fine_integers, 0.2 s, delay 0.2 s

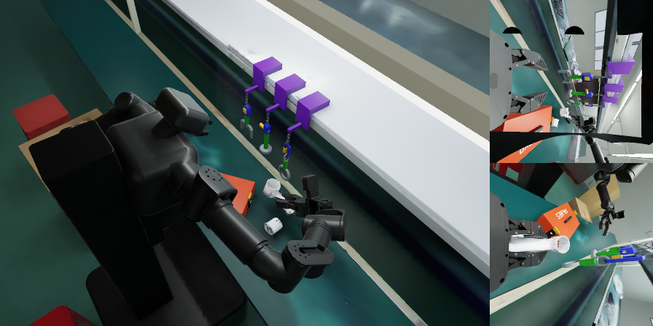R 343 -191 125, -9 81 -57, 97 -6 -23, 33. L 288 252 192, 68 -68 -27, -71 -71 0, 60. Camera -234 -789 1292, 37 54 -76, 82 -57 -1
34332,-19061,12487,-17366,-14458,-6525,3312,28805,25217,19214,20219,-8343,15389,6046

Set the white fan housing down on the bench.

38237,-29784,8086,-16743,-15157,-8598,56,28804,25223,19205,20208,-8335,15410,5985
